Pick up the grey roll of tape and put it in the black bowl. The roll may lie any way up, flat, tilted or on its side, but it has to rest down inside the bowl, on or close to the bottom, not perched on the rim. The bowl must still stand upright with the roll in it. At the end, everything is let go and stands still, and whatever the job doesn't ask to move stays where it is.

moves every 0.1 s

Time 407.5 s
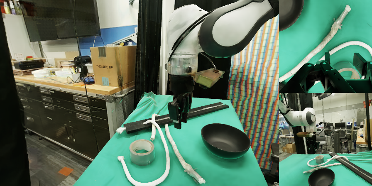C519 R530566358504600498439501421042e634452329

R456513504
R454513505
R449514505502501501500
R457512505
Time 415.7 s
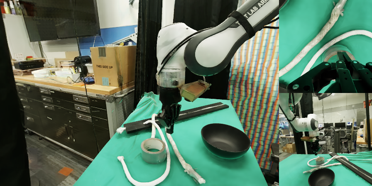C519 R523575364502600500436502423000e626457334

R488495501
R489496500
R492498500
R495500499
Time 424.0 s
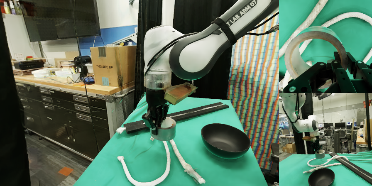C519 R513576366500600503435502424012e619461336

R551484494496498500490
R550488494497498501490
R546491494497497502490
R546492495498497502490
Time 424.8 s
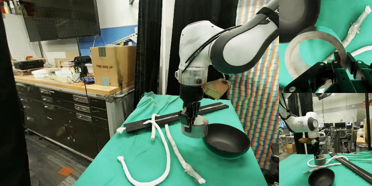C519 R542575365503600502435503424012e639450328

R541492499498498503490
R542492500498498504490
R541492500499498504490
R538492500499497504490
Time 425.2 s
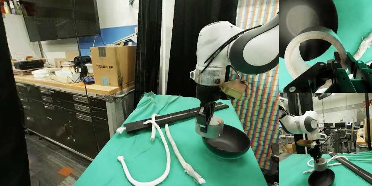C519 R557576365503600501435503424012e648448323

R526491499499497504490
R520490499499497504490
R515490500499498504490
R512491501499498504490
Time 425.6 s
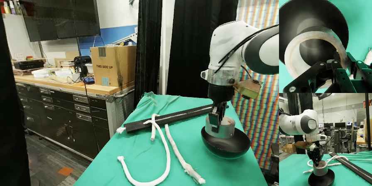C519 R566576365503600501435503424012e655446319

R510491502499498504490
R507491502499498504490
R504491502499498504490
R502491502499498504490
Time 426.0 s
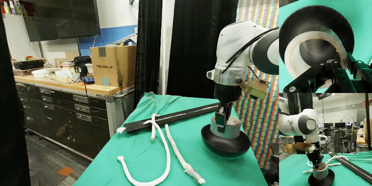C519 R571576365503600501435503424012e658446317

R501491502499498504490
R500491502499498504490
R499491502499497504490
R496490503499497504490
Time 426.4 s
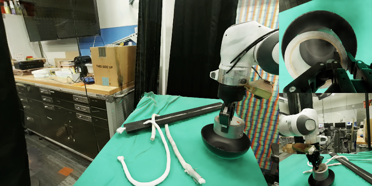C519 R574576365503600501435502424012e660446316

R493490503499498504490
R491490503499498503490
R490490503499498503490
R490491503499498503490
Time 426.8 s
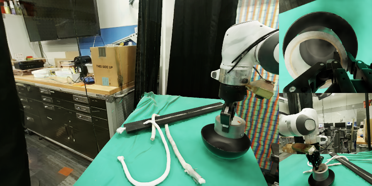C519 R574576365502600501435502424012e661446316

R490491503499498503490
R490491503499498503490
R492493502
R494496501
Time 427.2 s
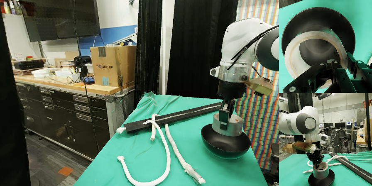C519 R572574366499600500436500423012e662446315

R497499500
hold
hold
hold
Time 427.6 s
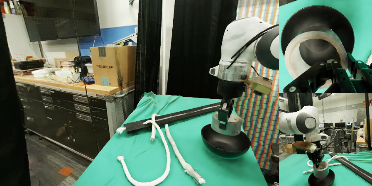C519 R572573366499600500436499423012e662446315

hold
hold
hold
hold
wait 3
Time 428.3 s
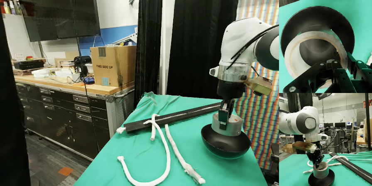C519 R572574365499600500436500423012e661446316

hold
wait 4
R500515500
R500529500
R500540500
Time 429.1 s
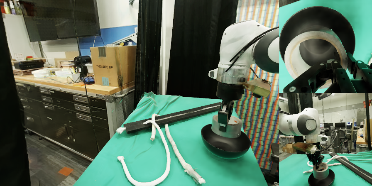C519 R572577365500600499436500423012e659446317

R500537500
R501535500
R500529501
R500525501
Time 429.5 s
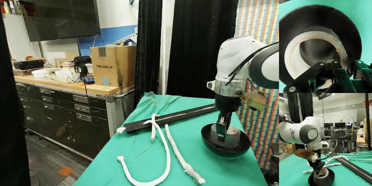C519 R572587365501600498436499423012e652447322

R501521501
R502518500
R502515501503500502490
R502513501503500502490
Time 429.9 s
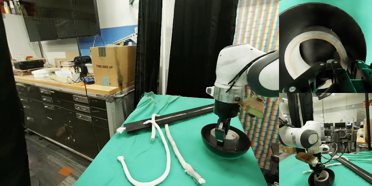C519 R572592365501600498436499423012e648448325

R502513501503500501490
R503512501
R503512501
R502509501503500501490
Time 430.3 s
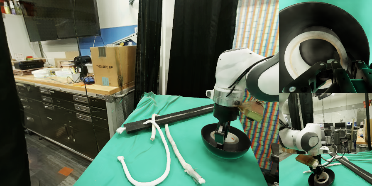C519 R572595365501600497436499423012e646448326

R502506501503500501490
R502503502503500501515
R502501502503500502515
R502501502503500502515
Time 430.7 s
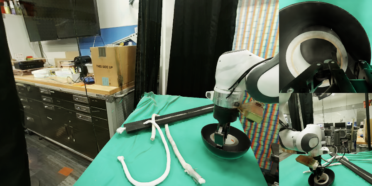C519 R571595365500600498436498423024e645448327

R502501502503500501507
R504501500
R504501500
R503500500
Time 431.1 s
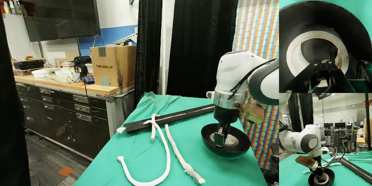C519 R572596365500600499436500423027e645448327

R502499500
R501498500
R501498500
R501498500
R501498500
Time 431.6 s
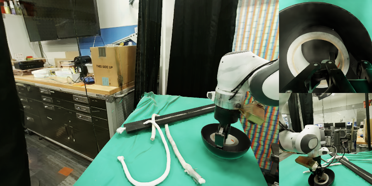C519 R572596365500600500436500423027e645448327

hold
hold
hold
hold
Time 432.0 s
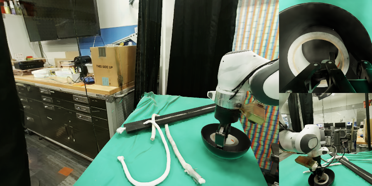C519 R572596365500600500436500423027e646448326

R500483500
R500465500
R500443499
R500426499
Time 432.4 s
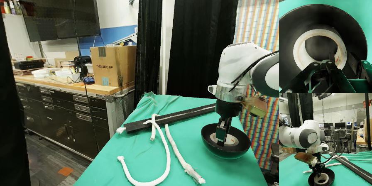C519 R572587366500600501436501423027e652447322

R499419498499500501540
R499419497499500501540
R499444496498500501540
R499468495497500501540
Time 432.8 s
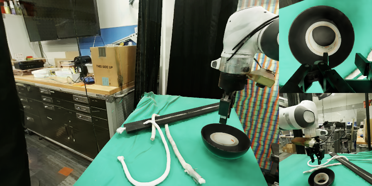C519 R573566366499600504436503423052e666446312

R498489495496500500533
R497499495495500500524
R496502495495500500515
R496502495495500500506
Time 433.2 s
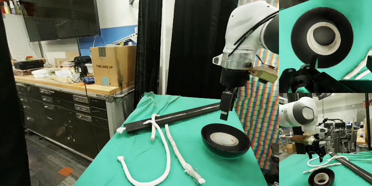C519 R573564366499600503435502424081e668446311

R495501496496499500500
R494501497497498500500
R494500498
R495500499
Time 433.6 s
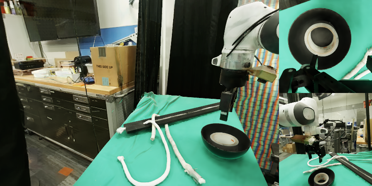C519 R573564365499600501436500423081e667446311

R497500499
hold
hold
hold
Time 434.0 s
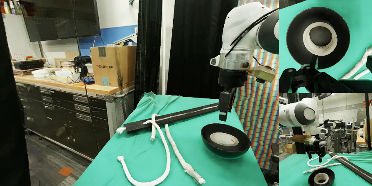C519 R572565365500600500437500423081e666446312

hold
hold
hold
hold
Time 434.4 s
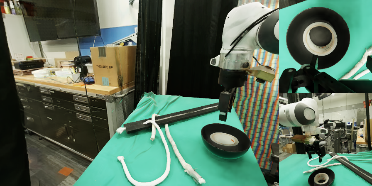C519 R572565365499600500437500423081e666446312

hold
hold
hold
hold
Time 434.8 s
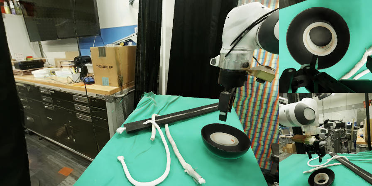C519 R572565365499600500437500423081e666446312

hold
hold
hold
hold
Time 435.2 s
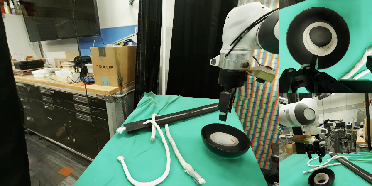C519 R572565365499600500437500423081e666446312

done
